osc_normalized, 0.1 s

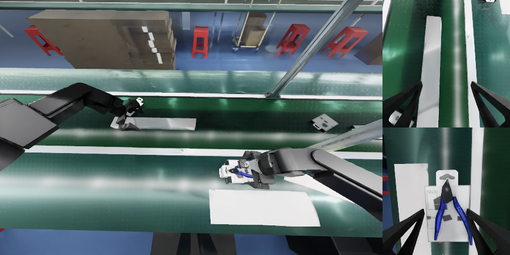R 289 -202 116, -2 34 -94, 100 -3 -3, 83. L 522 277 138, 0 -58 -82, -100 -1 0, 99. Base. Camera 219 23 590, 51 0 -86, 0 -100 0

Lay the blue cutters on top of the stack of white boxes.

[-0.002, -0.002, 0.081, 0.018, 0.001, 0.003, -0.68, 0.000, 0.000, 0.000, 0.000, 0.000, 0.000, -1.00, 0.000, 0.000, 0.000]
